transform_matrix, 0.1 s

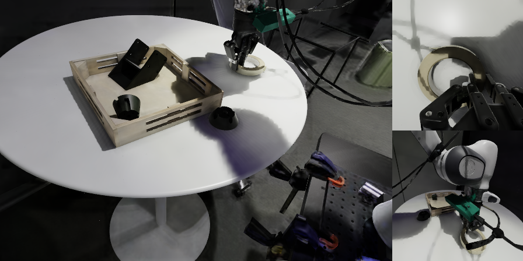R 518 -262 20, -3 -1 -100, 38 93 -2, 20. Camera 325 435 381, 29 -67 -68, -87 -48 10
matrix: -0.926 0.376 -0.031 0.518 0.376 0.926 -0.012 -0.262 0.024 -0.023 -0.999 0.020; gripper: 0.020

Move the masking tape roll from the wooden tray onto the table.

matrix: -0.930 0.368 -0.002 0.517 0.368 0.930 0.005 -0.260 0.003 0.004 -1.000 0.016; gripper: 0.054
